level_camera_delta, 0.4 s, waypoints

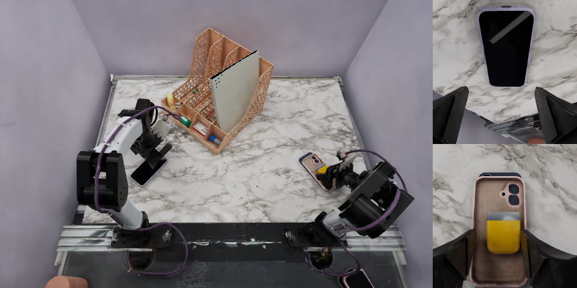R 427 912 406, -46 48 75, 85 -1 53, 55. L -260 870 441, 0 99 10, 78 7 -62, 84. Camera 958, 1 87 50, 100 -1 0

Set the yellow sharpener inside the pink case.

R501464500500500500503 L500500500500500500501
